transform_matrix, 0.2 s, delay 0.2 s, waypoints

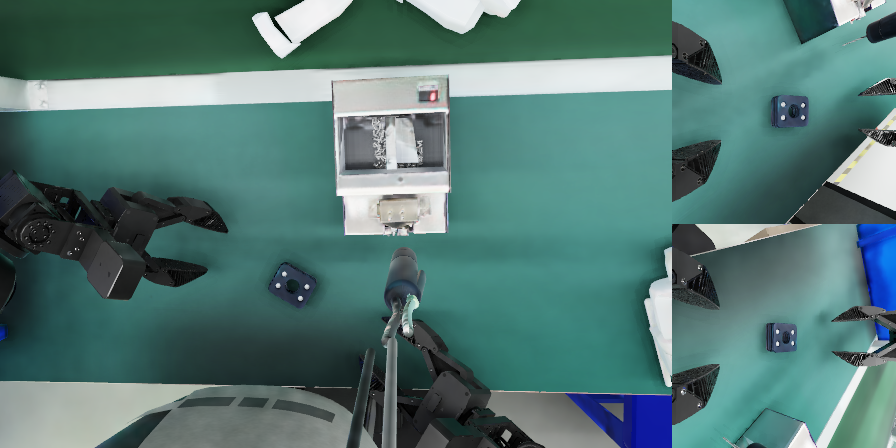R 48 -101 43, 39 69 -61, 87 -50 -1, 56. L 172 114 47, -31 -54 -78, -86 51 0, 57. Camera 316 -147 853, -14 12 -98, -2 -99 -11
right matrix: 0.312 0.866 0.390 0.048 0.530 -0.500 0.685 -0.101 0.789 -0.007 -0.615 0.043; gripper: 0.056
left matrix: -0.397 -0.862 -0.315 0.172 -0.670 0.507 -0.542 0.114 0.627 -0.005 -0.779 0.047; gripper: 0.057

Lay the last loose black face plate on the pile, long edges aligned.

right matrix: 0.304 0.867 0.394 0.048 0.535 -0.498 0.683 -0.101 0.788 0.003 -0.616 0.043; gripper: 0.057
left matrix: -0.394 -0.866 -0.308 0.185 -0.680 0.500 -0.536 0.136 0.618 -0.001 -0.786 0.049
